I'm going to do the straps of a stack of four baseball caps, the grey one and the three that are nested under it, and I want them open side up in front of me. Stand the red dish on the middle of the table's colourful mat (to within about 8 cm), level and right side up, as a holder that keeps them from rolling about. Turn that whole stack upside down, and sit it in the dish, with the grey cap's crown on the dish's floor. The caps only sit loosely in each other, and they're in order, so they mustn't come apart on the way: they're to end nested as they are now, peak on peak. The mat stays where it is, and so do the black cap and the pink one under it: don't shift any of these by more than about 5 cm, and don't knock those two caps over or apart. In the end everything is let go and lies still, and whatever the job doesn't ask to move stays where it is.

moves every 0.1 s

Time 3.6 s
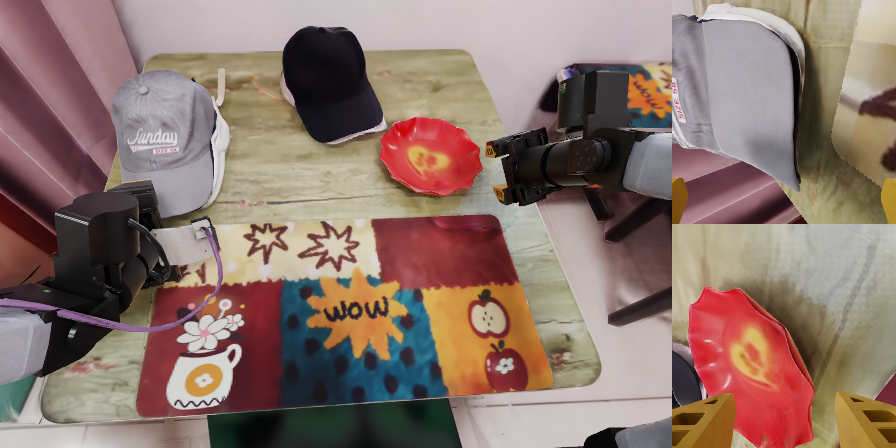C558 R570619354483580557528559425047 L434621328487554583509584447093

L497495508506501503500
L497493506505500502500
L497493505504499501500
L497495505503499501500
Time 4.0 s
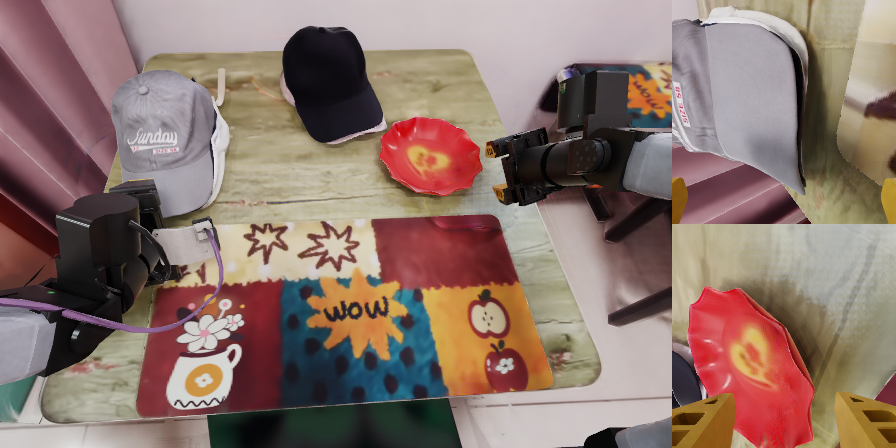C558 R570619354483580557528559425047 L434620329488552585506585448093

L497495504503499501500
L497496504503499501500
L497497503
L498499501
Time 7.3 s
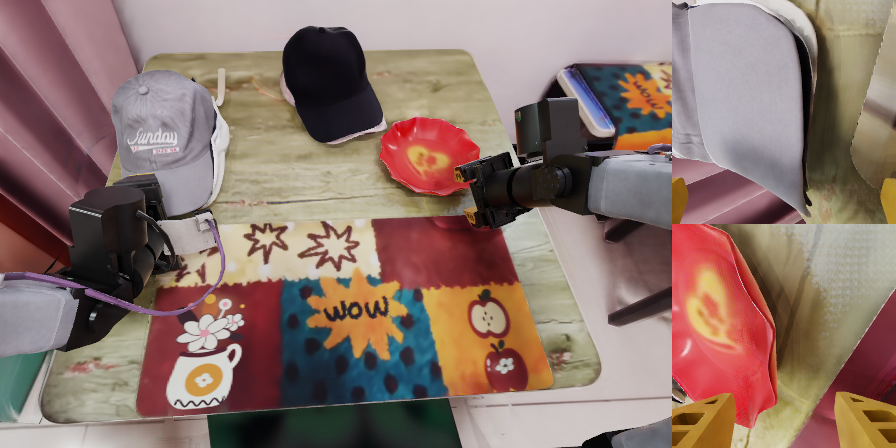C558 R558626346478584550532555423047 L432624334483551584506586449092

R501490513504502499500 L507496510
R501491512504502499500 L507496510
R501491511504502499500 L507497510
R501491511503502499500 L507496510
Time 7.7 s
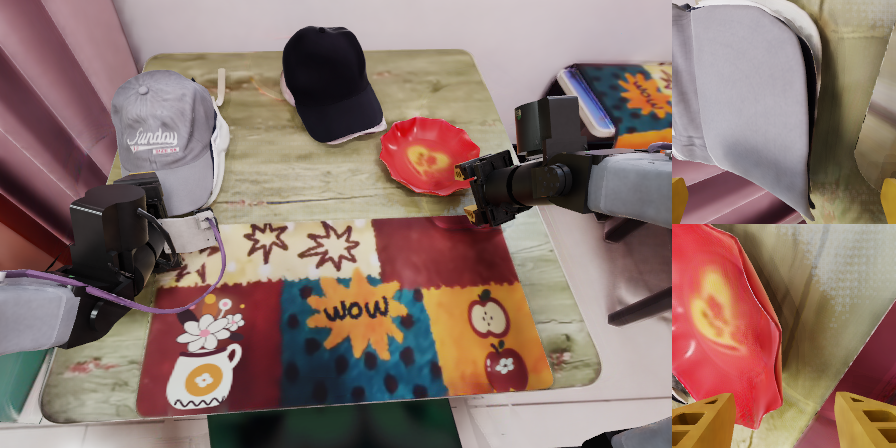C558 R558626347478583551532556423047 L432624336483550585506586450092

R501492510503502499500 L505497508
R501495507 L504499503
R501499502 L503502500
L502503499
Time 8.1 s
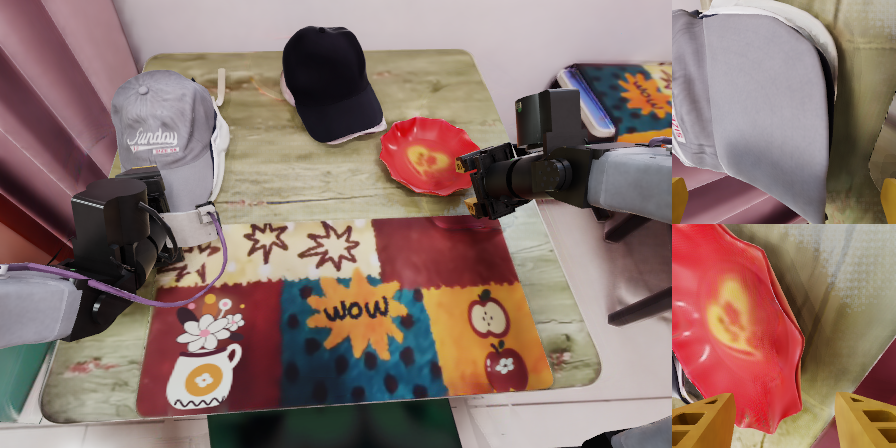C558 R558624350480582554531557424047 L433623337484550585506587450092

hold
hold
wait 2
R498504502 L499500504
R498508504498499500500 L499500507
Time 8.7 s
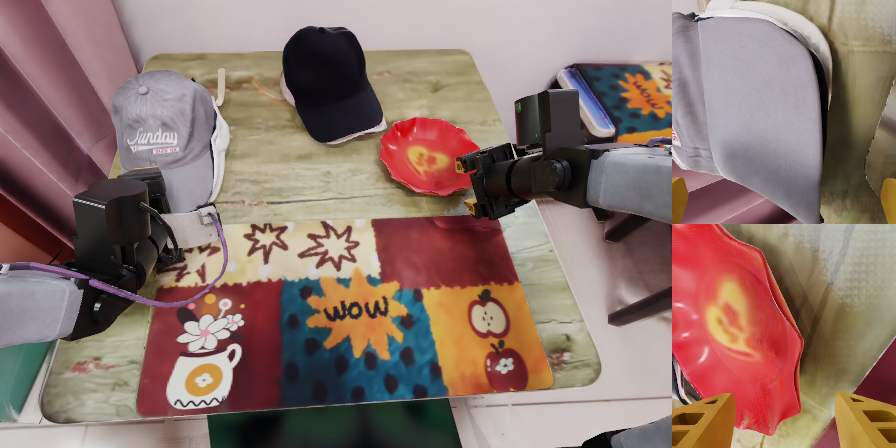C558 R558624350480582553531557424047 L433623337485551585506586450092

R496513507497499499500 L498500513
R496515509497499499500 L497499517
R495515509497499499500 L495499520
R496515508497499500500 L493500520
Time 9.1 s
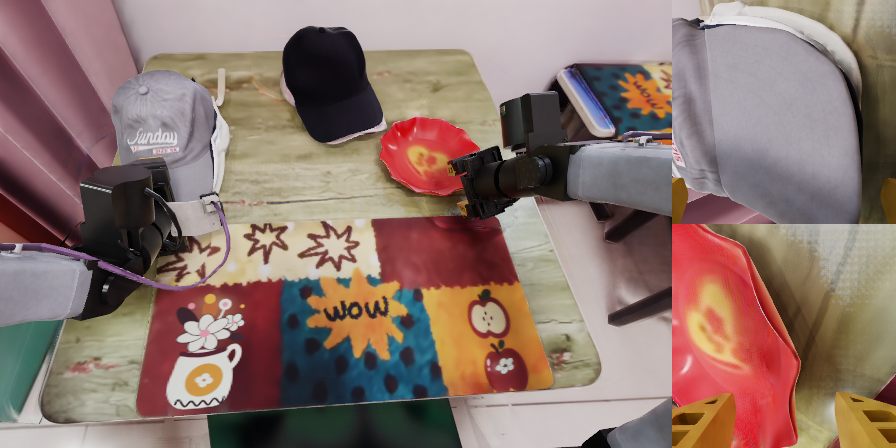C558 R557630352480585549532553422047 L433623343486550585506586450092

R497511508 L494501518502499500500
R498508506499499500500 L494501515504500501500
R498504504 L495498513508500501500
R499501503 L495494513511500501500
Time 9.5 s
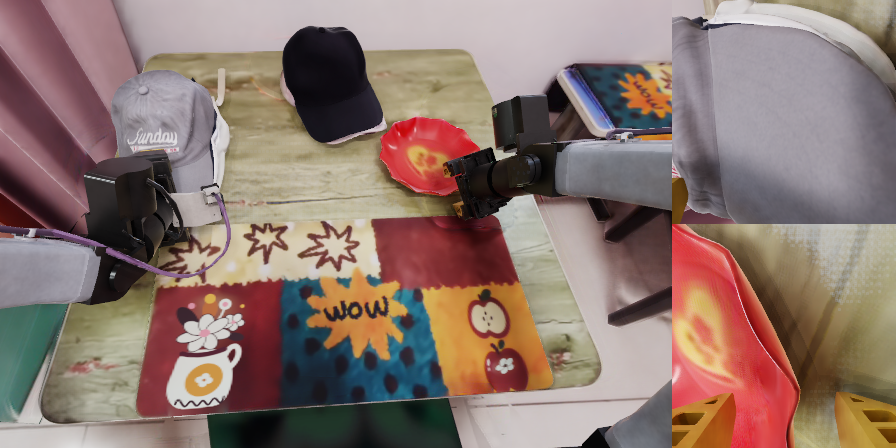C558 R556633354480586548532552421047 L432624347485548587505588452092

R499499501 L495492511514499502500
L495491508516499502500
L495490504520499503500
L494486501523498503500
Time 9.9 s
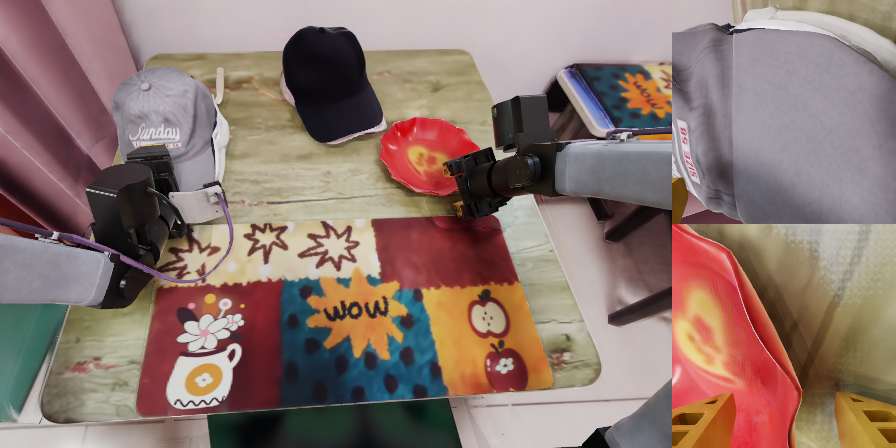C558 R556633354480585548532552421047 L433623351487535593503594465092

L494485498524498504500
L494484495525497504500
L493485492522497504500
L493486491519496503500
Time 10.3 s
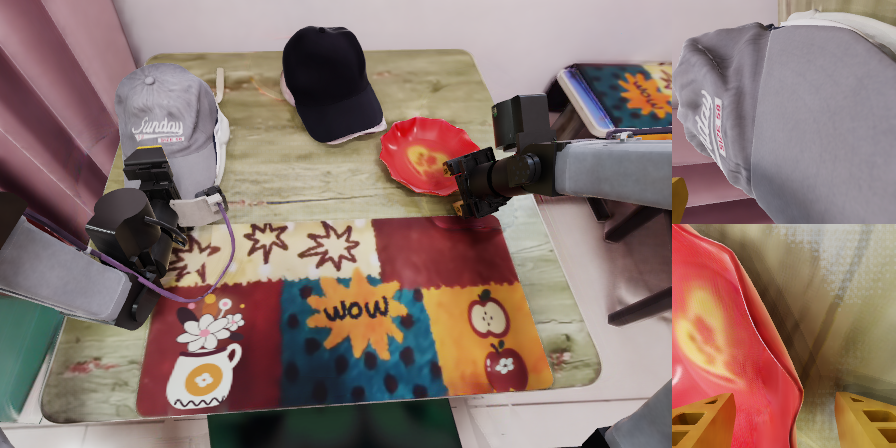C558 R556633354480585548532552421047 L432620351487515598500599485092

R499500500500500500460 L493488491512496502460
R499500500500500500460 L493490492508496502460
R499500500500500500473 L494486493507496501460
R499500500500500500495 L495484495508496500460
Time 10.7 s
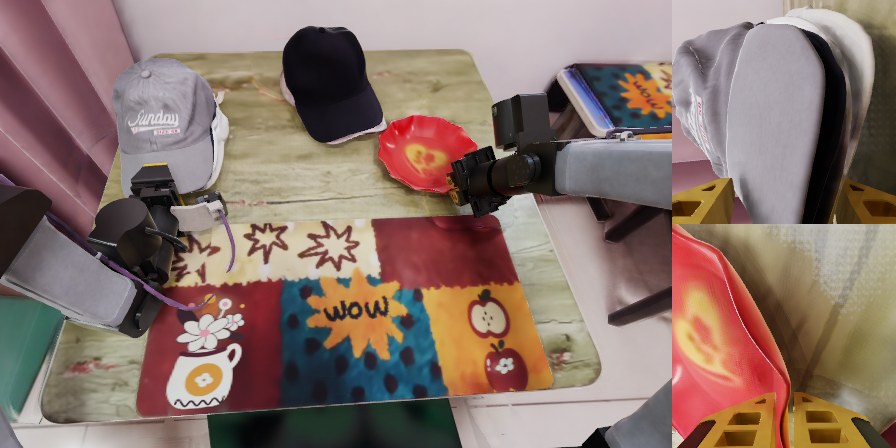C558 R556633355480585549532552421004 L432621350486513598498599487045

L495485495508496499460
L495490494505496499460
L495493494504497500460
L496494496503497500461
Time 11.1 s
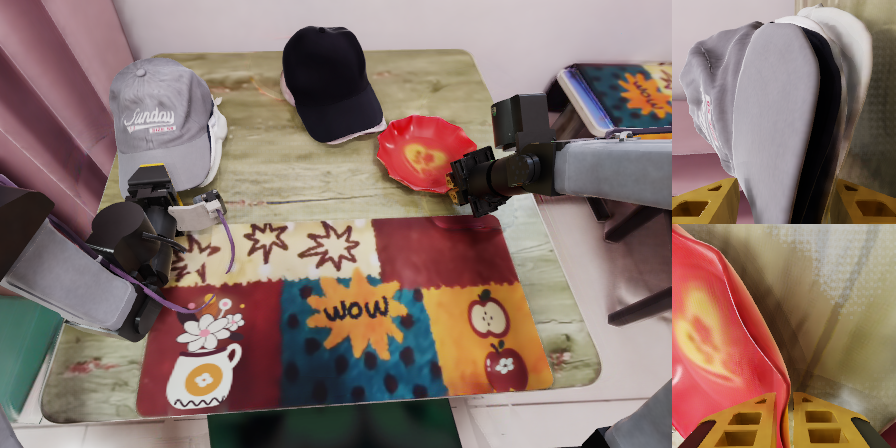C558 R556633355480585549532553421004 L432619349485508598498600491040

L496495498503498500490
R501496499 L497490500
R501491499 L498487500
R501480499 L499478500
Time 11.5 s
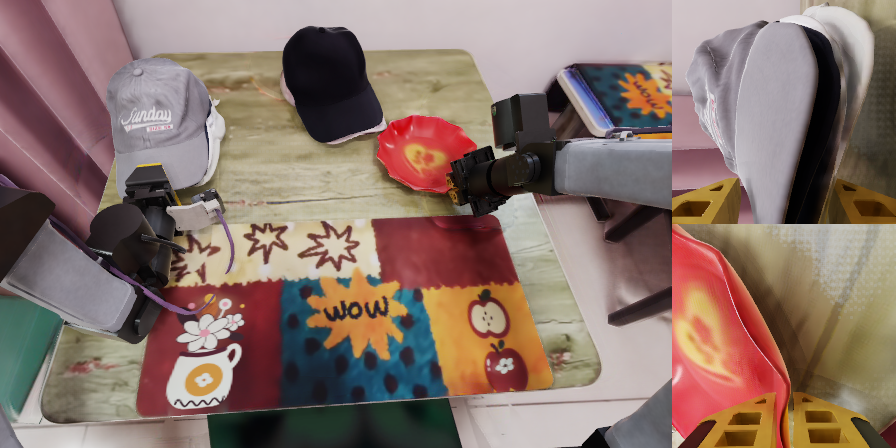C558 R556633355480585548532552421004 L431618349484507598498600493038

R501469499 L499468500
R501463499 L499460501
R501458497 L500460501
R501464496 L501473501499501500465
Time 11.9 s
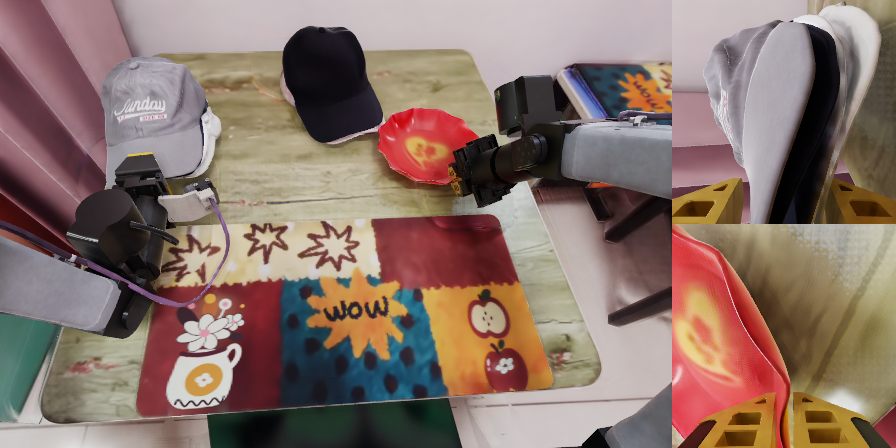C558 R556627356480586547533551420004 L430611348482509598498600491035

R501472495 L502477502502501499465
R501481495 L502479503504501499465
R501484495 L502480503504501499490
R501484497 L502480503504501499490
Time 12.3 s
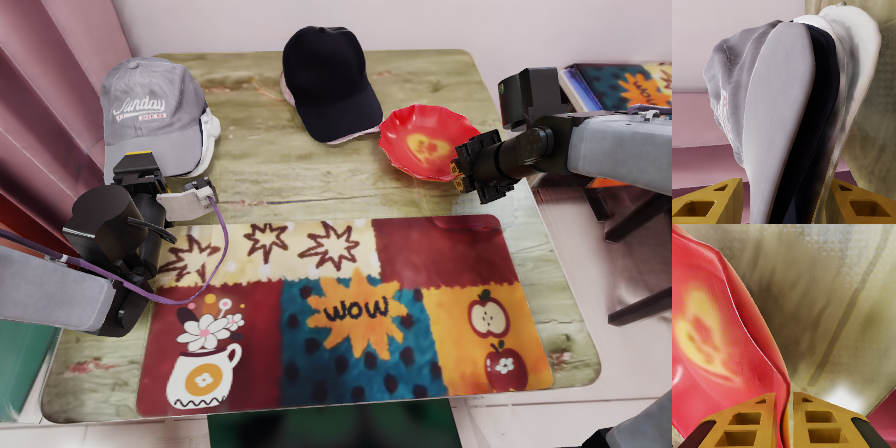C558 R556625355481587546533550420004 L430611348482510598497599489035

R501483498 L502479503504501499490
R501484499 L502481504505501499490
R500487500 L502482504505501498490
R500494501 L502483504506501498490
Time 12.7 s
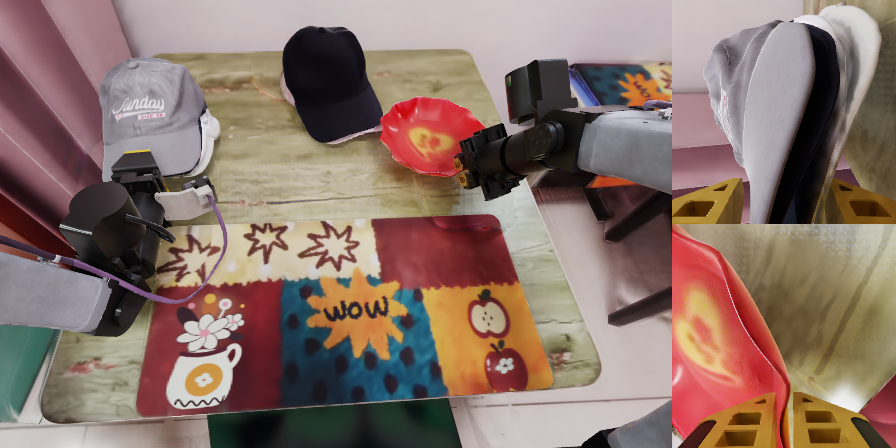C558 R556621354480585548532552421004 L430610348482511598497599488035

L502484504506501498490
L502485504506501498490
L502487504505501498490
L502489504505501499490
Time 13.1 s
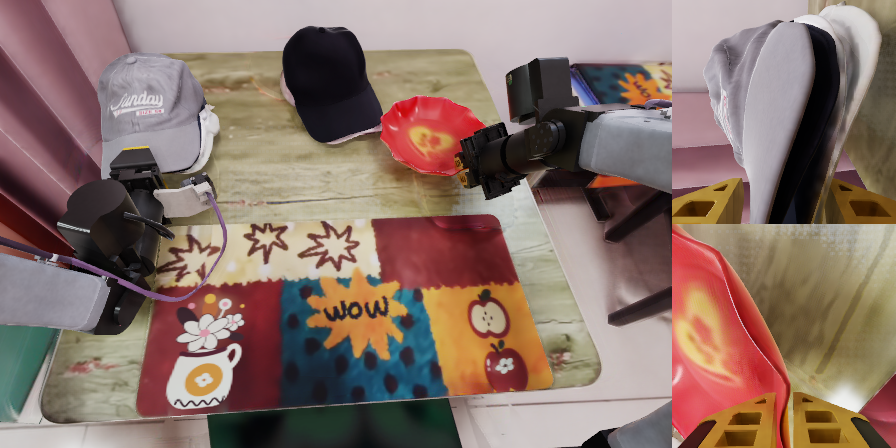C558 R556620354480585548532552421004 L430608348482510598497599489035

L502490503504501499490
L501493502503501499490
L501495501
L501497500
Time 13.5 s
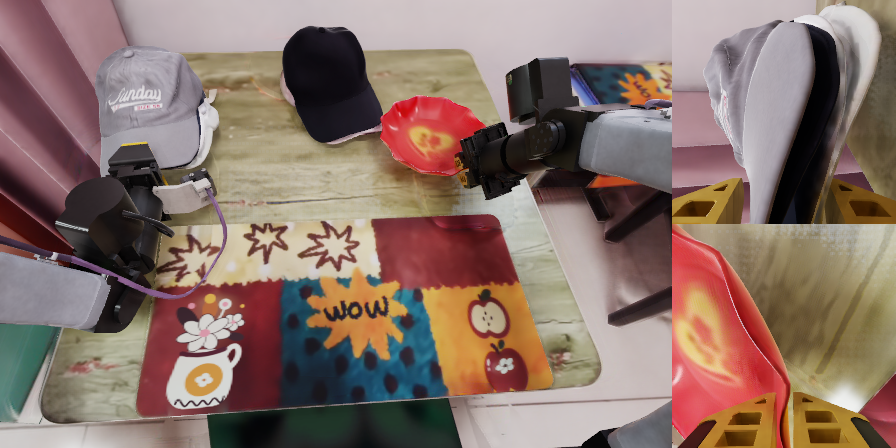C558 R556620354480585548532552421004 L430606349482508598498600492035

L501498500
hold
hold
hold
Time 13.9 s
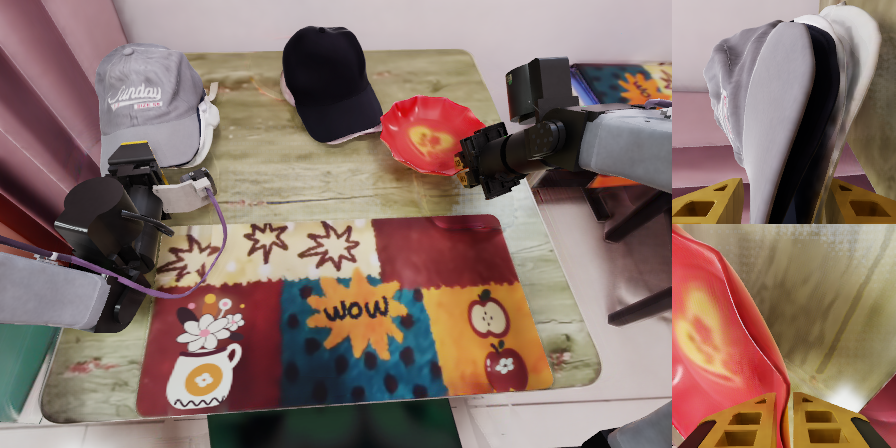C558 R556620354480585548532552421004 L431606349483507598498600493035

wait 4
R499501493499499500497 L500497499500500498490
R497500487499497500497 L500494498500500497490
R492498473499495500497 L501487496499500494490
R489496459499493500497 L501484494497500492490
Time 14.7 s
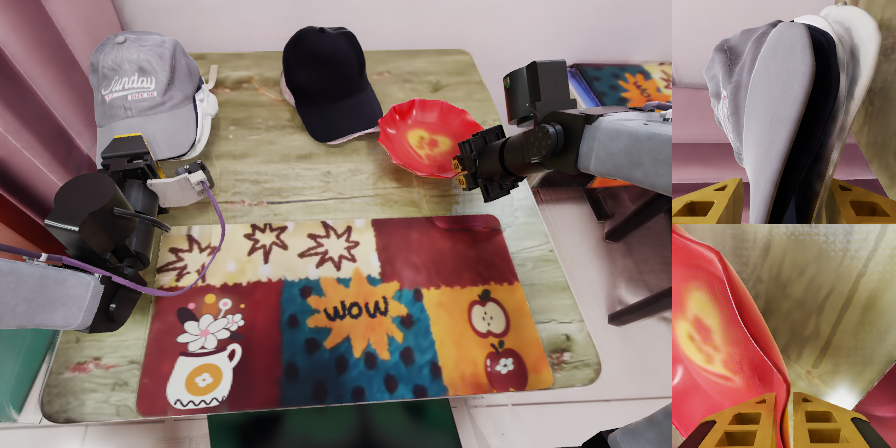C558 R555621351480586547534551421004 L431600349483503598502600497035

R490494460500493500497 L501493495495500493490
R489491461501491501497 L501497495493500493490
R488494459501491500497 L502503496490500492490
R489499458499491500497 L503506496489500493490
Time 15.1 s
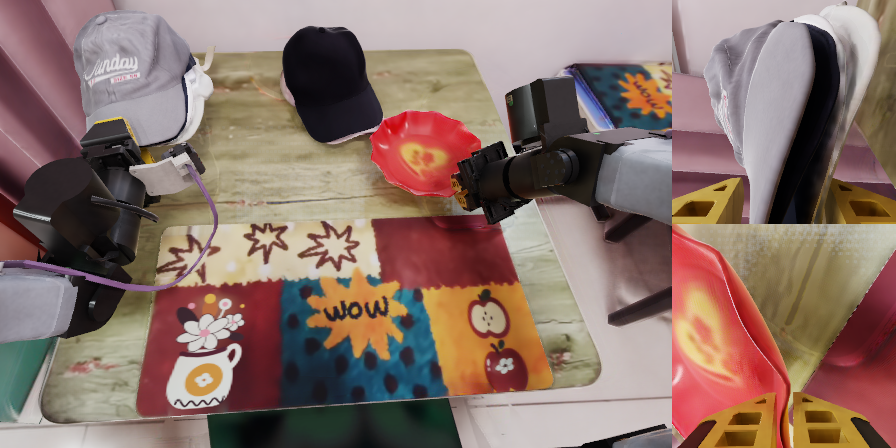C558 R551618340477585547539552424004 L430592347483503598511599499035

R485499455499490500497 L503501496490501492490
R485499455499489501497 L504498496491501492490
R486502453499489500497 L505499496491501492490
R484504452498489500497 L505497495491501491490
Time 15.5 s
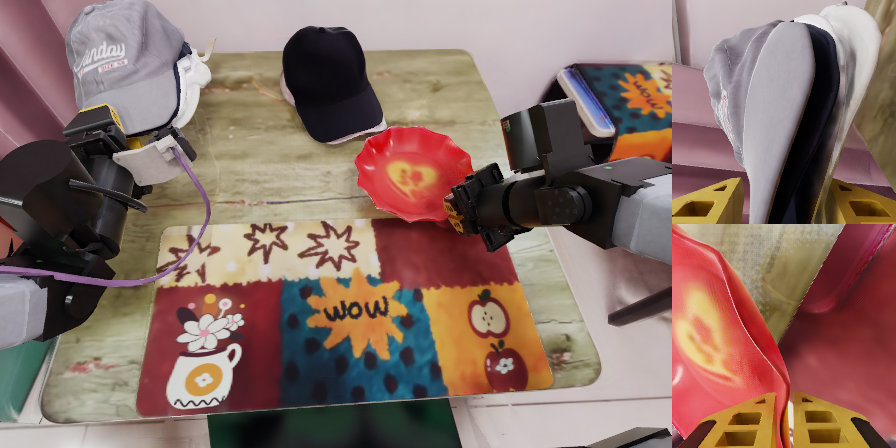C558 R547617330474585546545553428004 L430586345483505598518598499035

R483506451498488500497 L506496495490501490490
R483508451497488500497 L506496494489501489490
R483511450497488500497 L507493493488502487490
R482512451497488500497 L507492492487502485490
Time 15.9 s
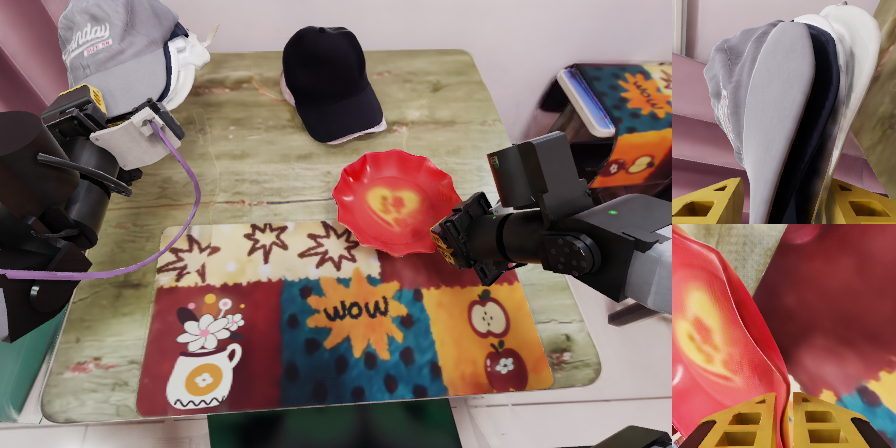C558 R539617316467585542554553435004 L431577343484508598532595497035

R484513455497489500497 L508495492487502486490
R483516457497489500497 L508496491485502485490
R483520459498489500497 L508497490484502484490
R486520464498491500497 L508501491484502485490
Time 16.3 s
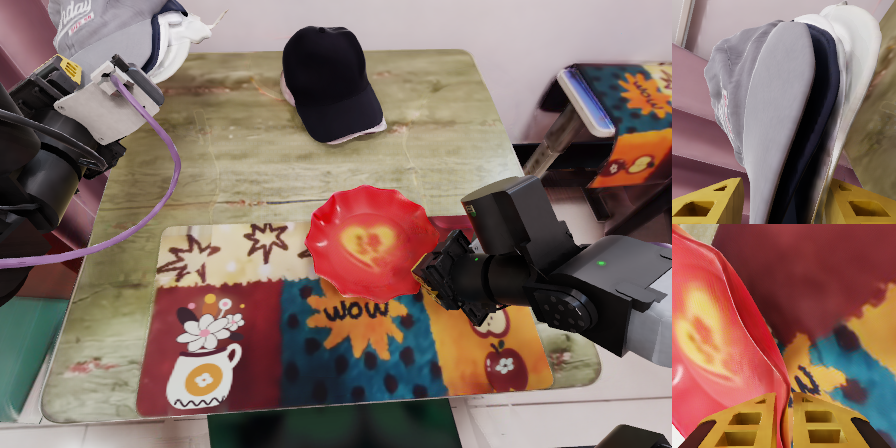C558 R532621303462586534564551443004 L432567341488514598547588493035

R485522471499494501497 L508500489484502484490
R483523478501497502497 L509499488483502482490
R485524484502499503497 L510497486481503480490
R491525491502502502497 L510494484481503479490
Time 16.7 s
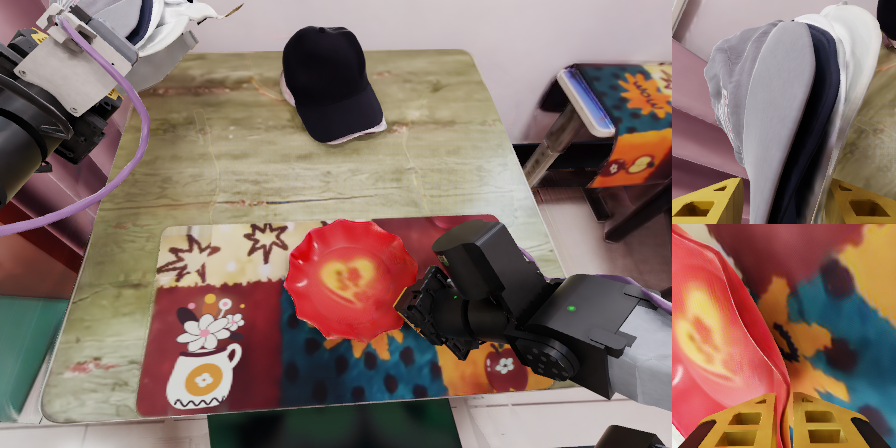C558 R526627294459586531568551448004 L435559339494523597562577486035

R497522499501504502497 L510496483480502478490
R500519502501504501497 L510499482479502478490
R502514502501503501497 L510504481478502478490
R503510501 L510508481477502477490
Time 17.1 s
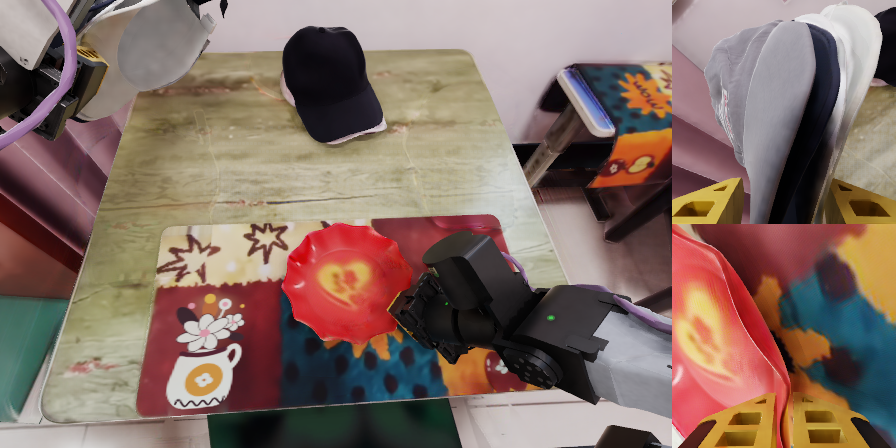C558 R525631295459585532567552447004 L438550335504531595578559478035

R504509499500502500514 L510511481476502477490
R504509498500502500514 L510513482475502477490
R506509496500502500534 L512517483475502477490
R507508495500502500524 L513522484474503477490
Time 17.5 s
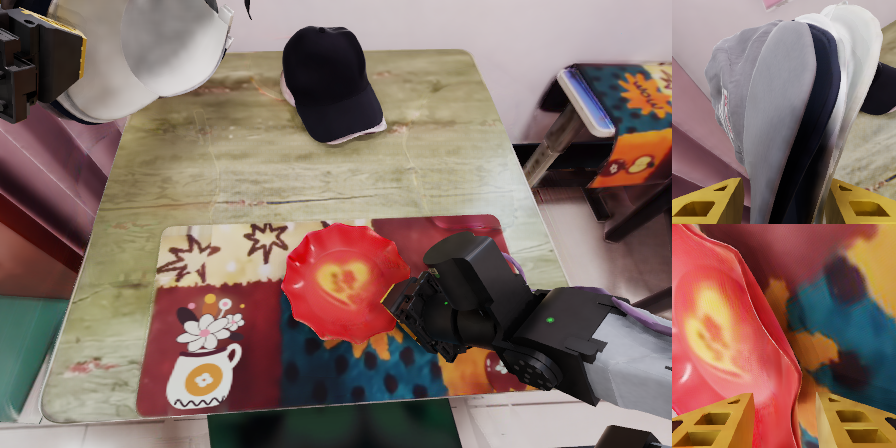C558 R525631295458584534566554448027 L441543329514538592587539471035

R509502493502502502513 L515529486473503476490
R509493494505501505500 L516533486473503476490
R510486493508501507500 L517535487473504476490
R510483494509502508500 L518535486475505476490
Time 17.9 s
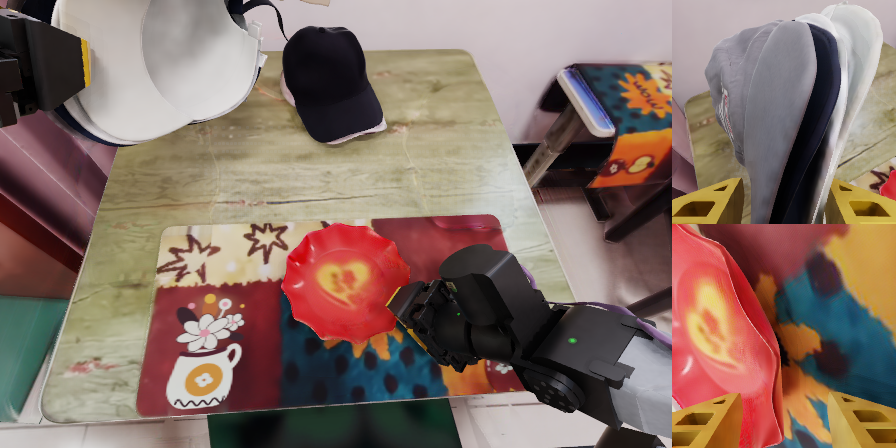C558 R527629293455581538563559450040 L445545324528546584593509464035

R510484494509502508500 L518534486476505475490
R511485493509502508500 L520535485477506474490
R513485497507503507500 L520540483477507474490
R515485501507504506500 L521542482478507474490
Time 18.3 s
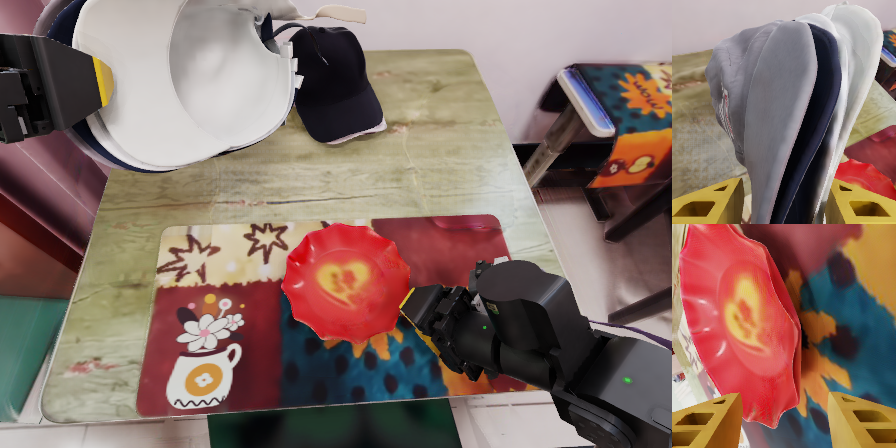C558 R529622292448572546557570456040 L450551320543549576590481462035

R520486512502507501500 L521538484481508474490
R525489519497510496500 L521533486483508473490
R528489525494511493500 L520530487484509474490
R526482528494509493500 L520530487485509475490
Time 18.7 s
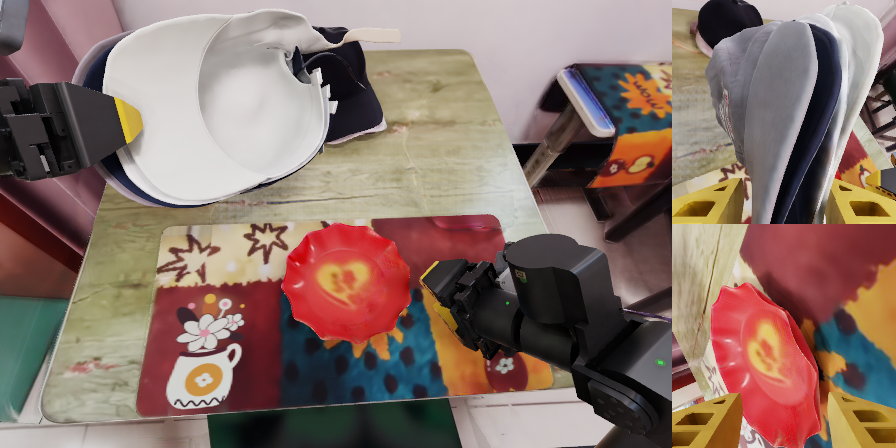C558 R536616300455572554550570449040 L454559316557546568581455462035

R520488519495505494500 L517525490487508480490
R523492514493505494500 L517526489486509481490
R526494513492505494500 L516527489486509480490
R523494511493504496500 L513526489487508483490
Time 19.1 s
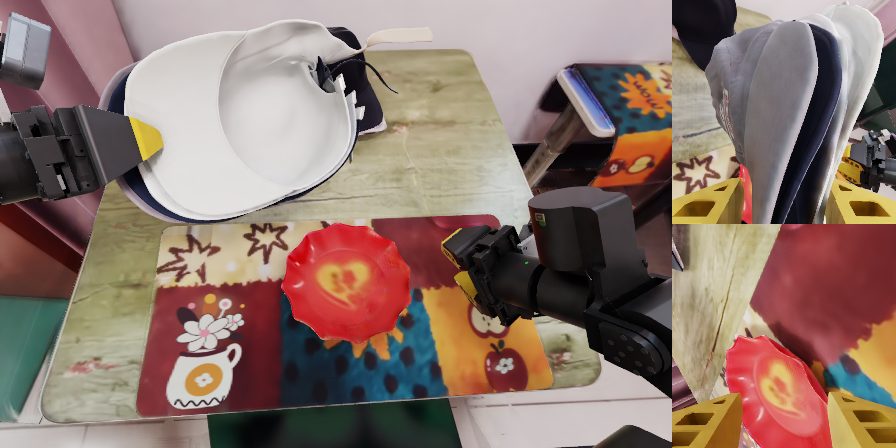C558 R544612309465576555547565441040 L458564315568539562570439462035

R526490512493505496500 L514530487484509482490
R528490510492505496500 L515530487484510481490
R525492508492504497500 L513528488485509484490
R527492507492504497500 L513532487483510484490
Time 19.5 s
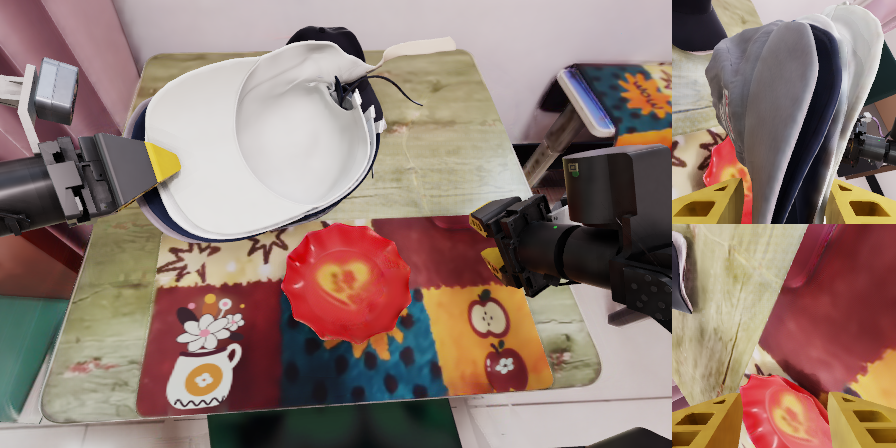C558 R552607315473578556543562434040 L461570313575534556559427465035

R530492504491505498500 L514532486482511483490
R527493503491504498500 L512532487483510485490
R529491501492505499500 L513537486480511484490
R531491498491505499500 L513540487478511484490
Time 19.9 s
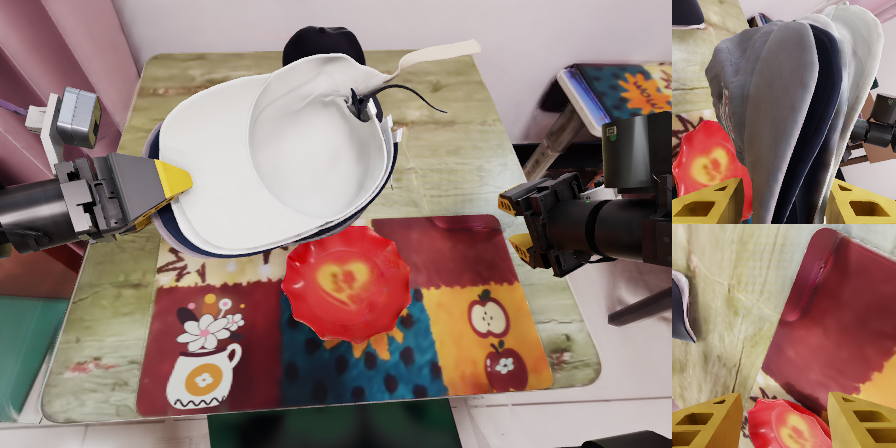C558 R562603319480582554537557427040 L464574310584526549545417467035

R528494497491504499500 L512539489479511486490
R530492495491505500500 L512543488477511487490
R531492493490505501500 L512543487476512487490
R528493492491504501500 L511540486478511489490
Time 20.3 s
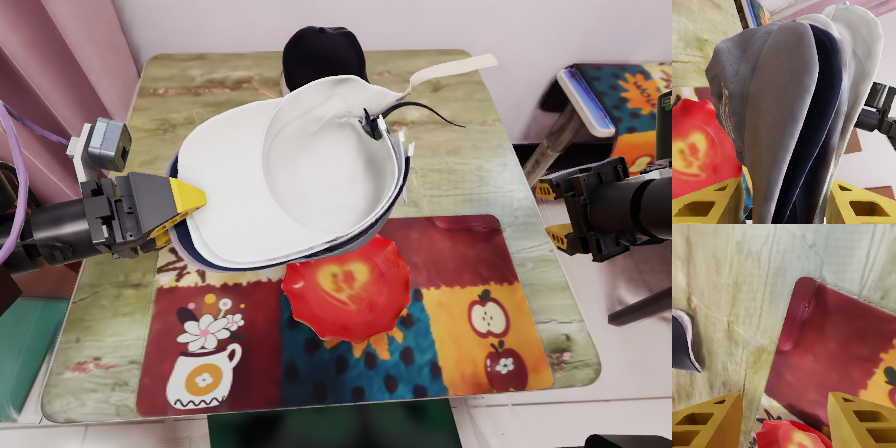C558 R574599321487585552529553421040 L467581309589520541532409475035

R526493490492504501500 L511541486477511490490
R521495486491503502500 L510538485478510491490
R521495486491503502500 L510538485478510492490
R517496488493502502500 L509537485479509494490
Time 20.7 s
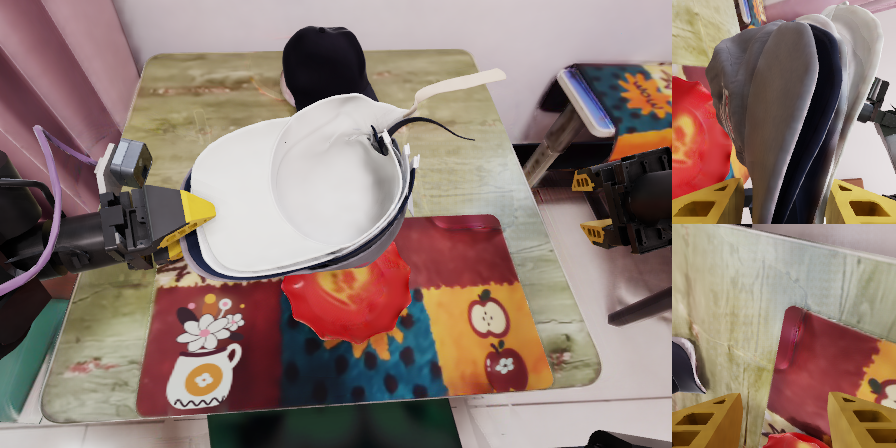C558 R583596320492587549523550416040 L468586308592516535523404482035

R510498489494500503500 L510537484479509495490
R506500489494499503500 L509537485479509495490
R504499491495499503500 L508539485478509496490
R504499492495499503500 L507539485478508496490
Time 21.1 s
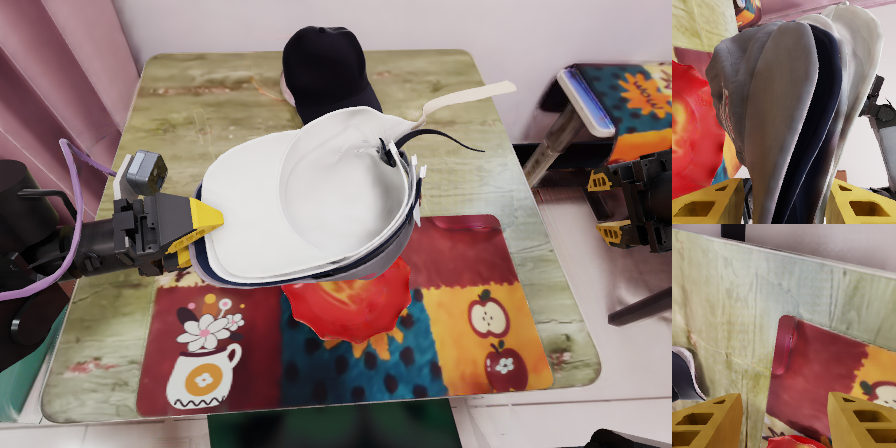C558 R586595318493588547520547414040 L470589307595513530517402487035

R503500492496499503500 L507537484479508497490
R502500493496499503500 L506533484481507498490
R499501493497498503500 L506533485481507498490
R497501494497498502500 L505535485481507499490
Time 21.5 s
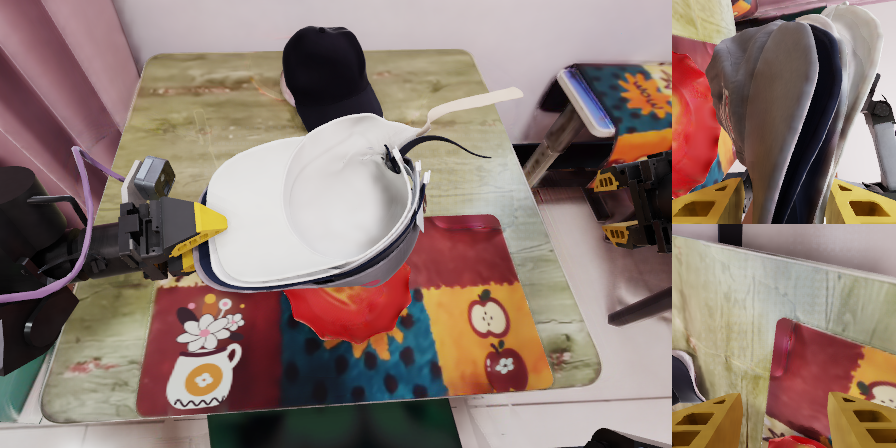C558 R588594318493588546519547414040 L471591306596511527514402490035

R497501494497497502500 L505538485480507499490
R497501494497498502500 L505536485480506500490
R497501494497498502500 L504533486482505500490
R498501496498498502500 L503531487483505500490
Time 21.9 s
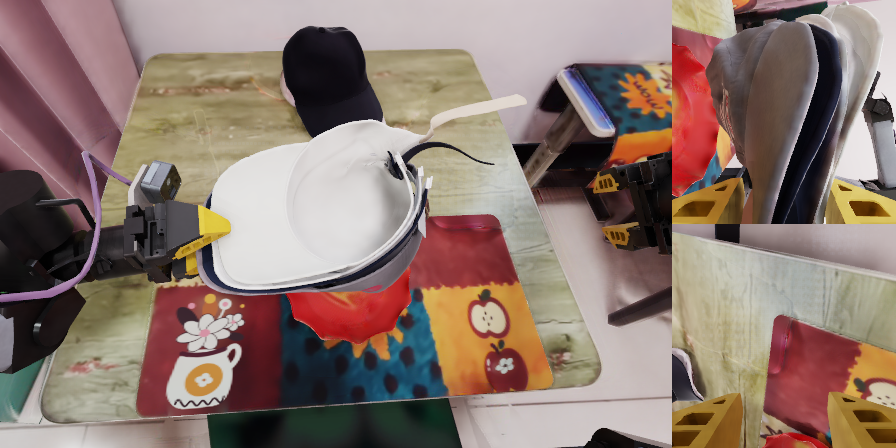C558 R587594317492589545520545413040 L472592306596510525513401492035

R499501497 L503531487483504501490
L502533487482504501490
L502533487482504501490
L502530488483504501490
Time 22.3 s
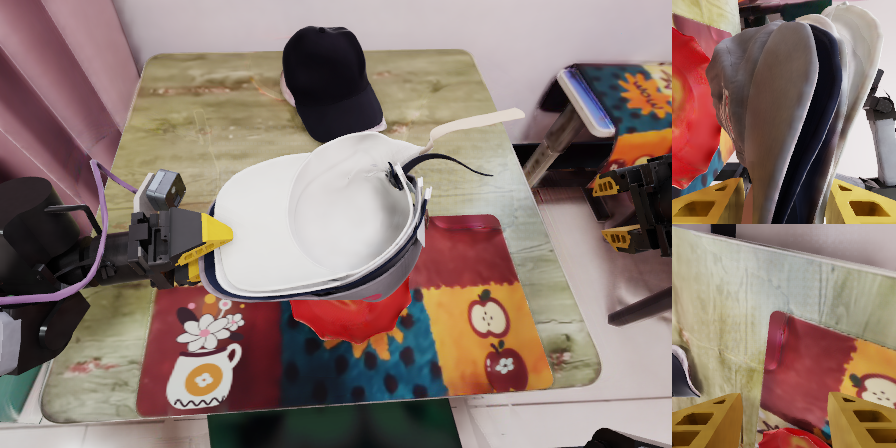C558 R587595316490589544520545413040 L472596305597512522513401497035

L502520491487503501490
L501511494491502501490
L500506496494501500490
L500504497496501500490
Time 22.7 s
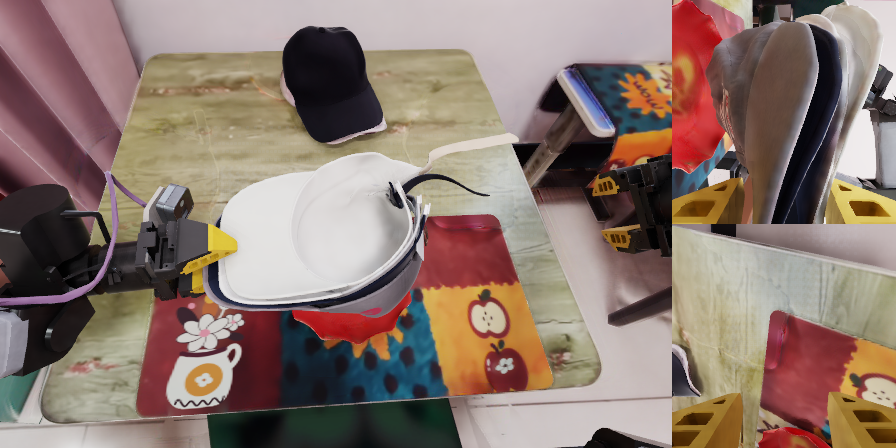C558 R587595316490589544520545413040 L473599303597514520513401505035

L500502498
L500502499
hold
hold
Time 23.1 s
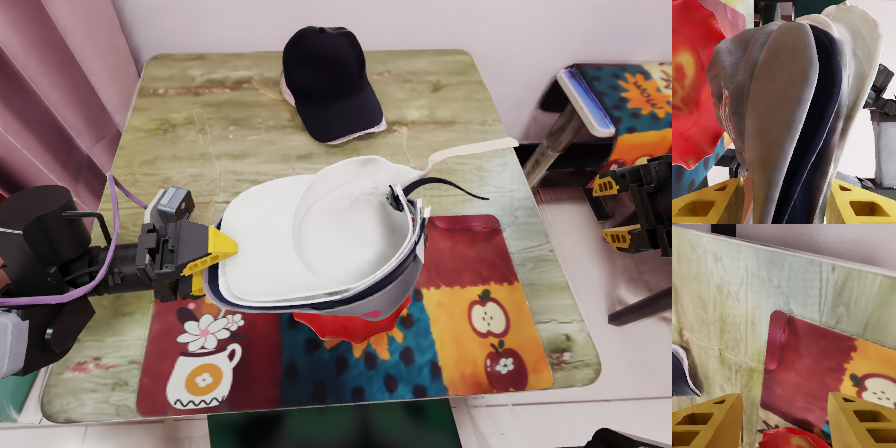C558 R587595316490589544520545413040 L473600302597514519513401506035

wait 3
L499505501
L499510502
L498518503
L497518504503500500490
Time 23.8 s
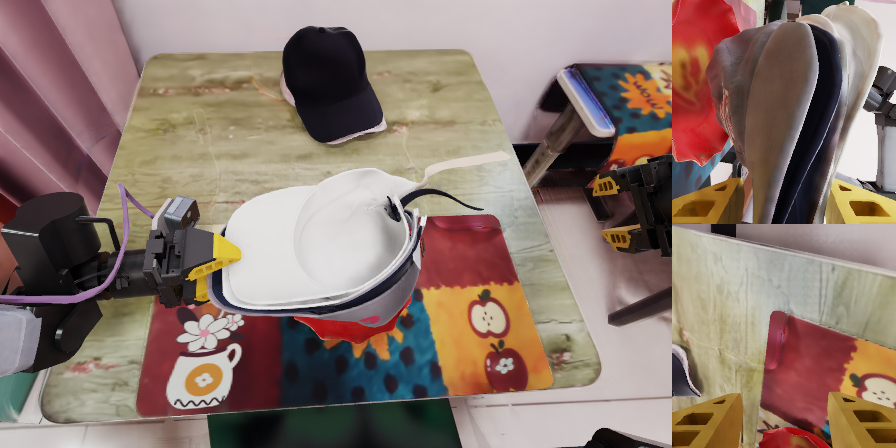C558 R587595316490589544520545413040 L473606302597516518513402513035

L497512504506500500490
L498507503509500500490
L498504503510500499490
L498504503509500499490
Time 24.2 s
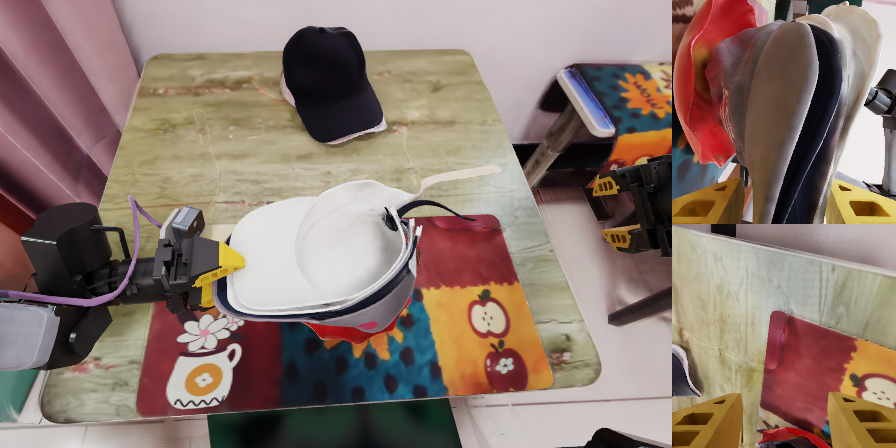C558 R587595316490589544520545413040 L473611302597516517514402514035

L498504503509500499490
L498500503509500499490
L498501503507500500490
L497503503506499500490
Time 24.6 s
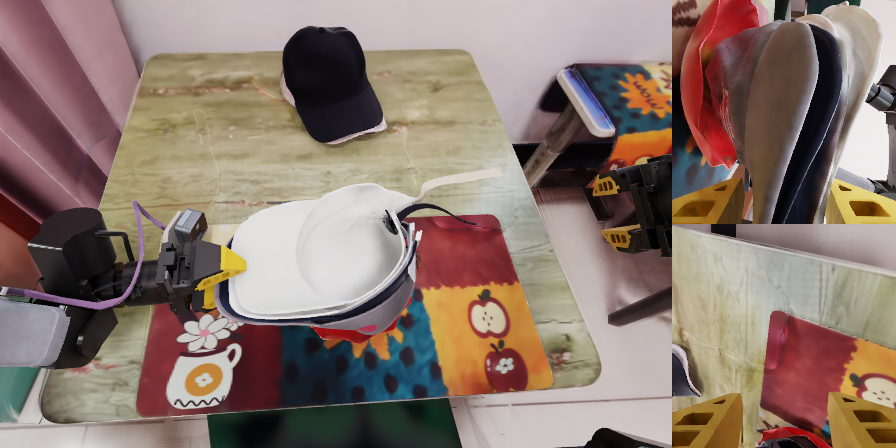C558 R587595316490589544520545413040 L473612302597515517513401511035

L497505503505499500490
L497504503505499500490
L497503503504498500490
L497502503503498501490
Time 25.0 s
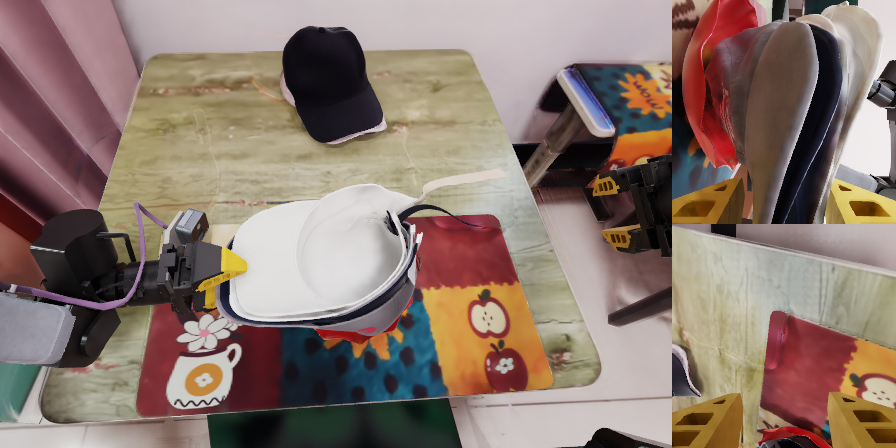C558 R587595316490589544520545413040 L473613302598514516513401508035

L497502503502498501490
L497502503502498501490
L497502503502498501490
L497502503502498501490
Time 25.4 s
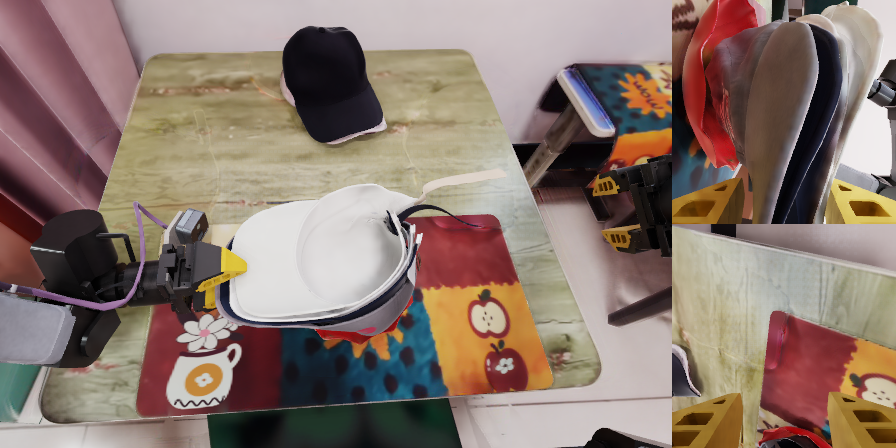C558 R587595316490589544520545413040 L473613302598514516513401507035

L497502502
L498502502
L498501502
L499501502
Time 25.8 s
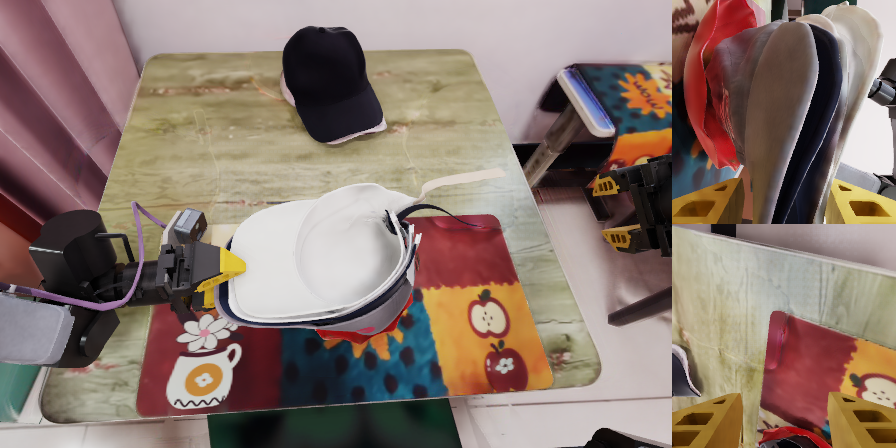C558 R587595316490589544520545413040 L472613303598514517513401505035

L499501502
L499501501
L500501501
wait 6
L500501501499499500540
L500501501499499500540
L500500501499499500540
